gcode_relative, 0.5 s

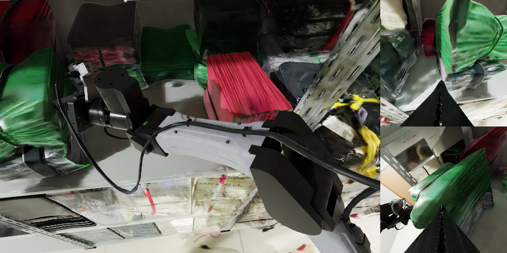R 392 256 217, 36 93 -9, 78 -35 -52, 0. L 269 482 135, 97 -15 -21, -14 -99 3, 0. Camera 53 7 574, 57 -7 -82, -11 -99 1

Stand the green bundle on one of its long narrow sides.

T1 G91 G1 X0.1 Y-0.6 Z-0.4 A-0.2 B0.0 C0.0 S0.0
T2 G91 G1 X62.6 Y-8.7 Z-9.4 A2.9 B-5.4 C-6.7 S0.0
